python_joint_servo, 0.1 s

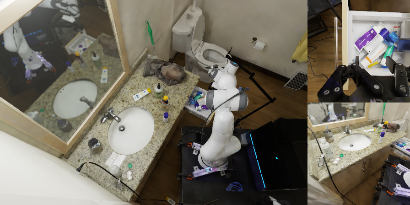R joints -68 24 -34 -118 26 121 -3, 522 -62 40, -20 20 -96, 46 89 9, 64. Camera -328 379 1484, 46 3 -89, 6 -100 -1
arm.servo_j([-1.185, 0.414, -0.596, -2.054, 0.457, 2.112, -0.052])
arm.gripper.move(0.064)

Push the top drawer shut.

arm.servo_j([-1.201, 0.409, -0.615, -2.070, 0.453, 2.115, -0.087])
arm.gripper.move(0.025)
